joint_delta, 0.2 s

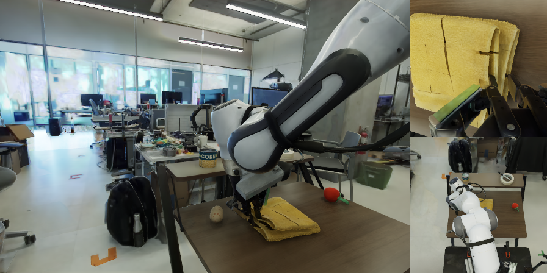R joints 17 68 1 -66 -25 125 34, 694 159 24, -1 -34 -94, 0 94 -34, 23. Camera 265 518 357, 90 -40 -17, -41 -91 3

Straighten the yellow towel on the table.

R493510505500503520498477
